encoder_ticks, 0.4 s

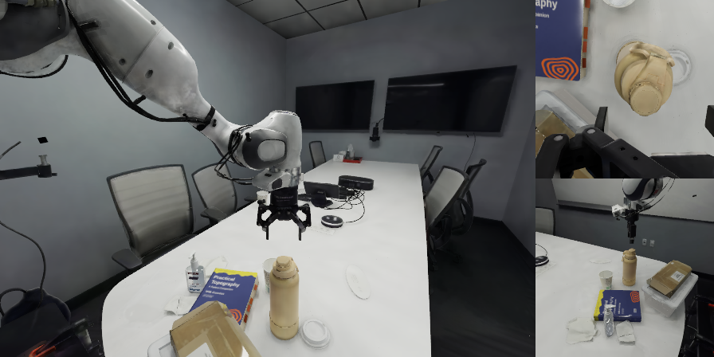R joints -24 24 1 -105 -1 130 126, 592 -258 320, 1 1 -100, 48 -87 0, 88. Camera 104 -516 653, 81 52 -27, 53 -85 -1
1773,2317,2054,855,2041,3523,3487,88

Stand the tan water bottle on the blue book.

1783,2334,2043,863,2032,3524,3503,88
